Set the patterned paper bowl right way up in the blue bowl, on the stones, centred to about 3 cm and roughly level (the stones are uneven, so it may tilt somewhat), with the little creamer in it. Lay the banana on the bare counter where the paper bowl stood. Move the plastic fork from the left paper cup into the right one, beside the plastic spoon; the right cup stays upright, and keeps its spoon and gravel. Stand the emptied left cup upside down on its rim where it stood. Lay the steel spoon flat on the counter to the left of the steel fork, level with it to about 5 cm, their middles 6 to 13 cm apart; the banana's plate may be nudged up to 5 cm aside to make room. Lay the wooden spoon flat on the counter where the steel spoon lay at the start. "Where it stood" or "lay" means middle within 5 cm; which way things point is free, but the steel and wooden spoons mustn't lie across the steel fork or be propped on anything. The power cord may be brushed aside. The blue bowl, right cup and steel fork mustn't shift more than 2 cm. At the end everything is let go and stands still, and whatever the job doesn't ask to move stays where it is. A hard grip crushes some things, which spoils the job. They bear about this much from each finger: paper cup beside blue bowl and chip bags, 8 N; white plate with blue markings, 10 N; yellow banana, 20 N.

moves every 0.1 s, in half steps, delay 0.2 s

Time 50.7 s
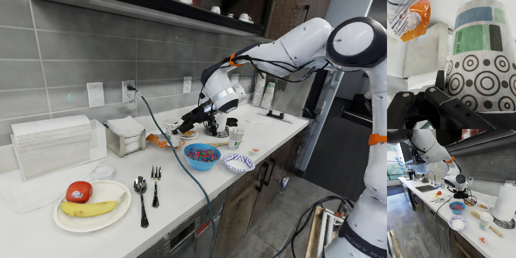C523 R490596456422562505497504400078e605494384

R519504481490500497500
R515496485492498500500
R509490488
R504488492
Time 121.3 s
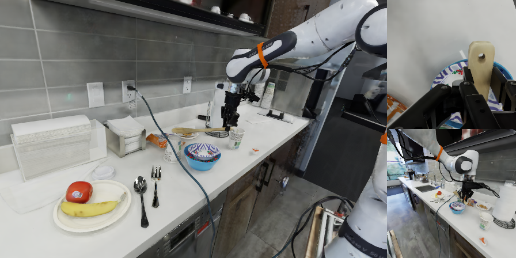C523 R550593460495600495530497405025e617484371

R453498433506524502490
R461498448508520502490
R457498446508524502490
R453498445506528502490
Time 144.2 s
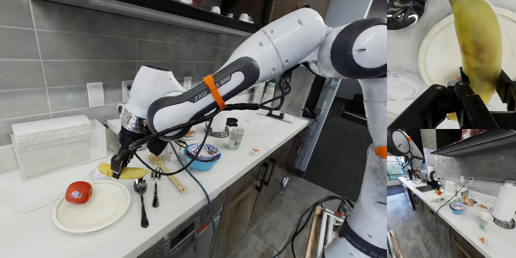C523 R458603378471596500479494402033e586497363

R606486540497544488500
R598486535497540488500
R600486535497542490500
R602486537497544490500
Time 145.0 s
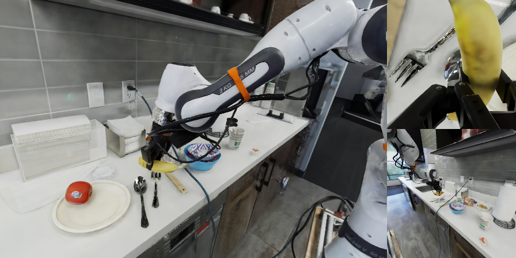C523 R482602391481598505445494417033e598488360

R596484537501542490500
R598484539503542490500
R592486539505540490500
R596486541507540490500
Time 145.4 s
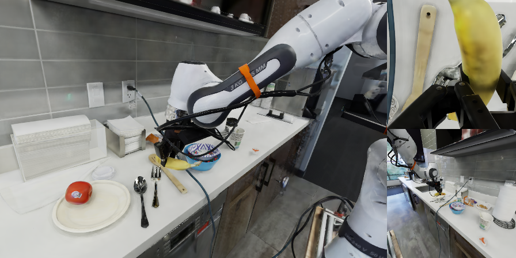C523 R494601397487599507430495429033e604485359

R598484543507542490500
R592484541506540492500
R596484543508542492500
R598484545509542490500
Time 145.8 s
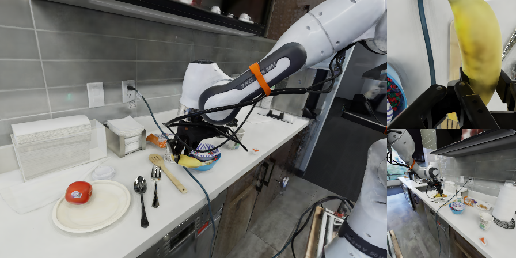C523 R505601403492599509417498444033e609483358

R592484541509540490500
R592484543510540493500
R594482545510542493500
R590484541510540493500
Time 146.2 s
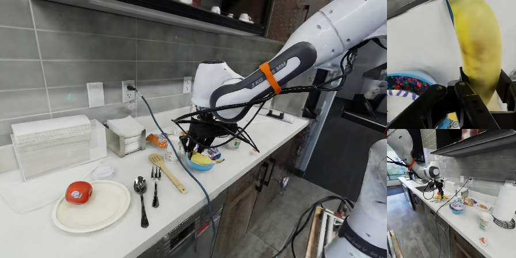C523 R517601409497599511408502460033e614481357

R592486545510540493500
R592488549512542493500
R582490546512540493500
R581494552514540493500
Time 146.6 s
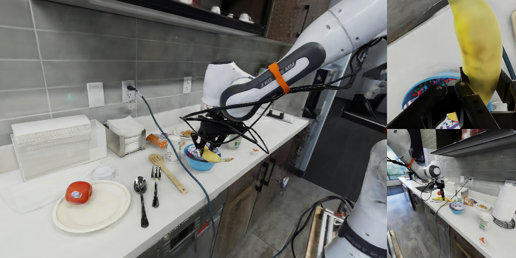C523 R529601416503599514403506478033e619479356

R581498556514542495500
R571500552514538495500
R571506558514540495500
R567510564516542495500
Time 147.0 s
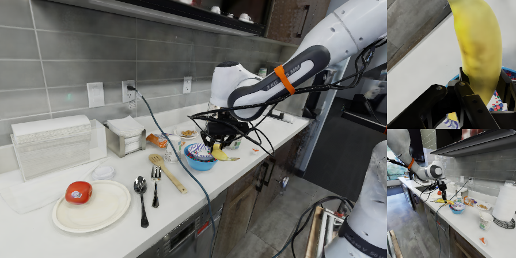C523 R539602424508598516400509497033e621479357

R559510561514538495500
R554518569516538495500
R550526575516540495500
R542528572516538495500
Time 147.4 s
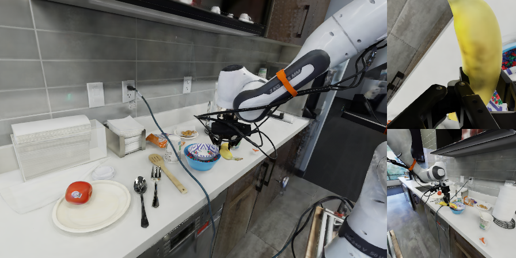C523 R550605432514597519402511518033e621479359

R540532580518538497500
R535532588520540497500
R531530586520536499500
R531532588520538499500
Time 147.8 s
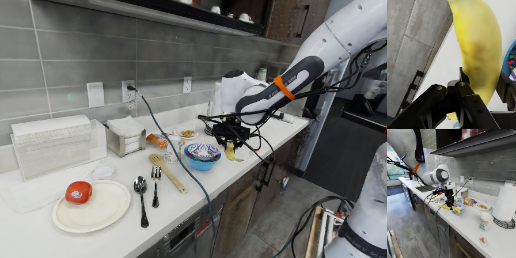C523 R557609440519596521407511535033e619480362

R533534592520538499500
R531530586520536497500
R531536588522534497500
R529540586522534497500
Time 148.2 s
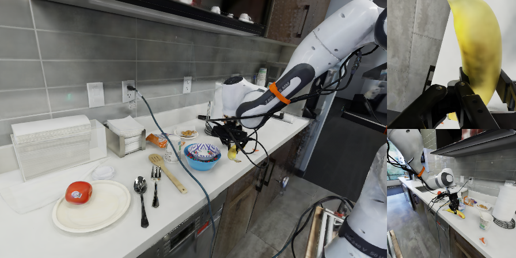C523 R563614450524594523415509552033e615483367

R526542581522532499500
R517546561516522499500
R506546544512512499500
R496542530510506499500
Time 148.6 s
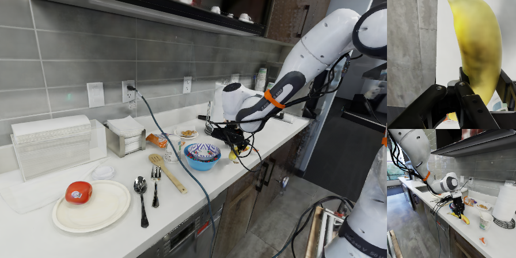C523 R569620459529592525424506565033e611486372

R493536522510504501500
R493528520510502501500
R495518520508502500500
R495514520508502498500
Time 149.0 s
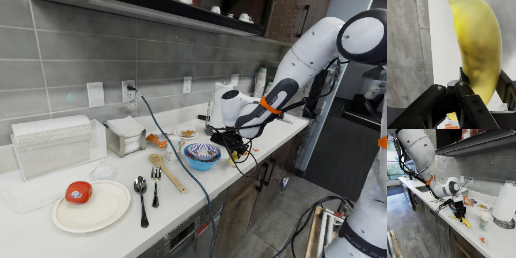C523 R569627460529592525426506566033e607488376

R495512520508502498500
R495514520508500500500
R495516520508500500500
R495514518508500500500
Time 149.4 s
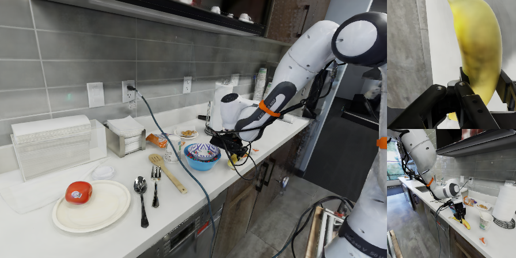C523 R570629460530592525426506567033e606490377

R495508518508500498500
R495502518508500498500
R493498518508500500500
R493496518508500500500
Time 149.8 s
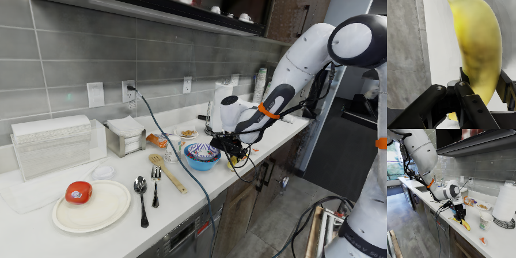C523 R570631460530592525426506567033e605490378

R493496518508500500514
R495498514506500500514
R495500510504500500511
R498504504
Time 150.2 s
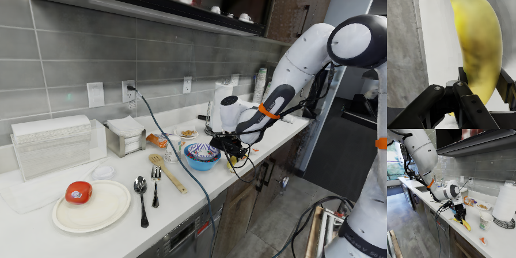C523 R569630462529591528426504567046e605491378

R498504500
R500504498
hold
hold
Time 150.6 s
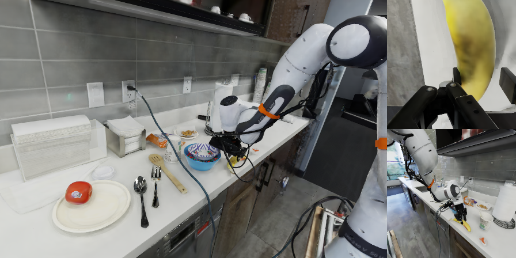C523 R569631462530591528426503567047e605491378

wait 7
R502464498
R506426498
R518394503494492500500
R532374508488482501500
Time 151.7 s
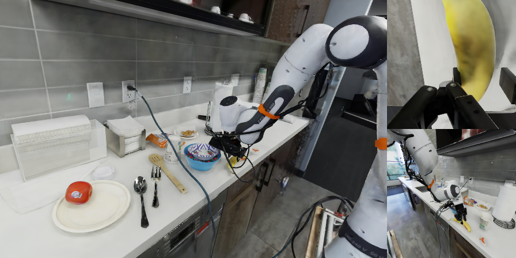C523 R569628463529591529426502567047e607489376

R547370513482474503500
R559376515478468505500
R571388518476464505500
R577400516474460505500
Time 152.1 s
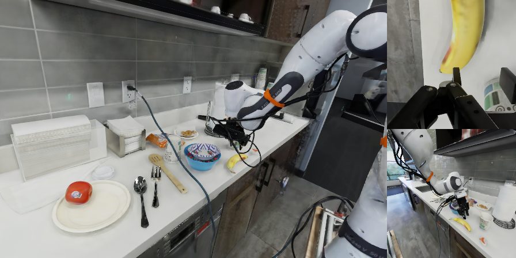C523 R572612468525593528419504559047e614485372

R579422518476460505510
R577438522476462507510
R563458517480468505507
R561484523480466507500
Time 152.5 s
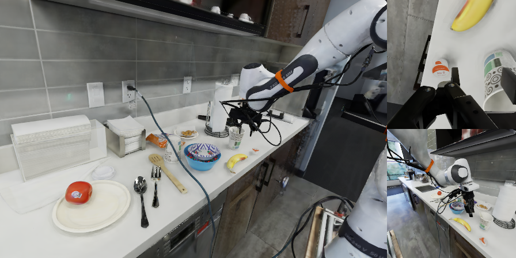C523 R583598474518596524410506543057e623481368

R561504529482464507500
R553512527484468507500
R550532533486468507500
R540546534487468509500
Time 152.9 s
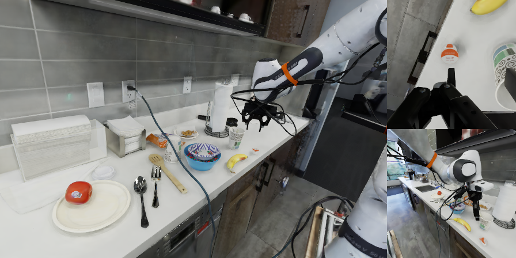C523 R594597479511598518404506527057e626481369

R534554534487468509500
R523544527492476506500
R517540525494480506500
R509534522494482506500
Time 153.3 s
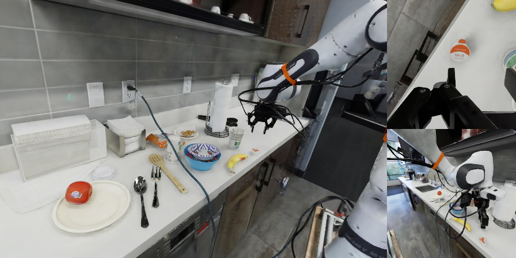C523 R600603482506599514401504515057e625482372

R507530518494484508500
R507528518496486506500
R507524516496488506500
R503522514498488506500
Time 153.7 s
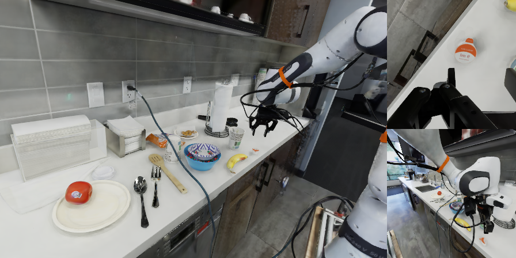C523 R602607485504599512400503508057e623484376

R501520512498490506500
R501520512498490506500
R499520510496490506500
R497514510496492506500
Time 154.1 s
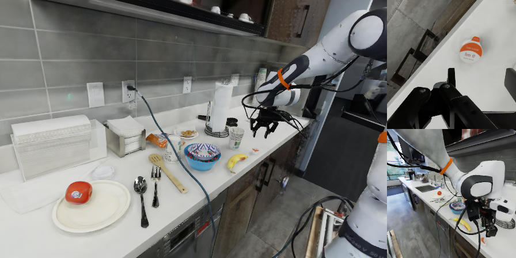C523 R604610486503599512400503504057e623485378

R494510508498494506500
R492506506498496506500
R490504503498496506500
R490502503498496504500
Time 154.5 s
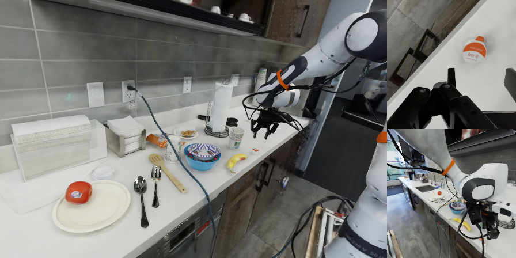C523 R605611487502599511400502502057e622486380

R492502502498496504500
R494504502
R496504500
hold
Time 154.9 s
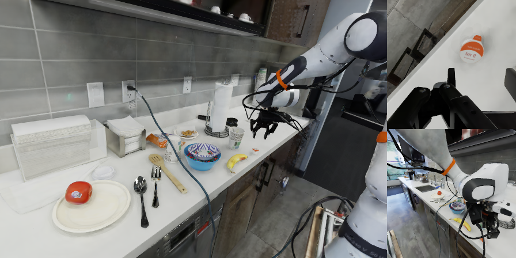C523 R604611487501599511400501501057e622486380

hold
hold
hold
hold
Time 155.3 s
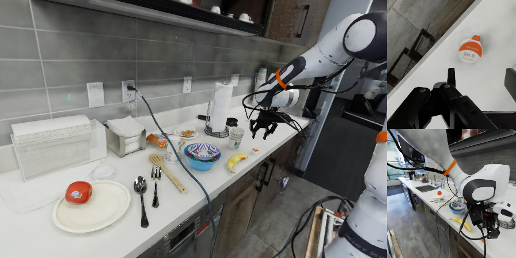C523 R603612487500599510400500501057e622486381

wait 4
R502528500
R504558502
R504568502
R506586508
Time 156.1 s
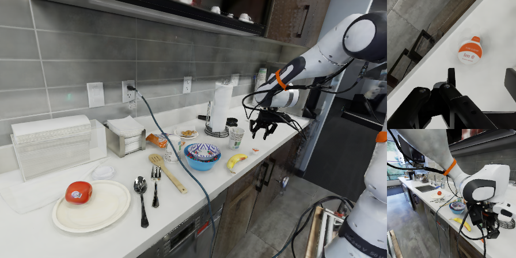C523 R603615487500600509400500501057e621488383

R503596512
R503584514
R503570514
R501556516
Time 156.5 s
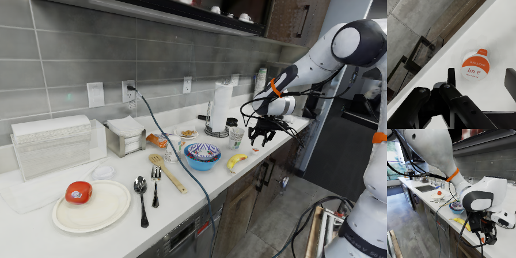C523 R604626487500600508400500501057e619491387

R499532516506500500500
R499516516506500500500
R499506514506498500460
R499500512506498502460
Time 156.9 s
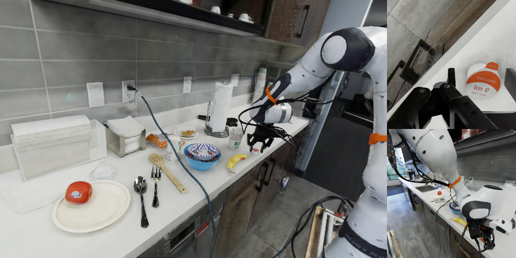C523 R604633487501600508400501501055e617494392

R499500510506498502460
R501502510506500502460
R502502506504500500463
R500504502502500500463
